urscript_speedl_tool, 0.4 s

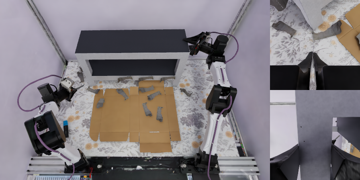R 269 672 727, -81 -1 59, -1 100 0, 50. L -386 848 530, 47 38 80, 80 20 -57, 2. Camera 977, -2 85 52, 100 2 0

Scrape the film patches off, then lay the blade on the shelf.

speedl(in_tool([-0.001, 0.000, 0.001, 0.00, 0.00, 0.00]), a=5) # right
rq_move(231) # right
speedl(in_tool([-0.047, 0.008, 0.001, 0.25, 0.42, -0.51]), a=5) # left
rq_move(255) # left
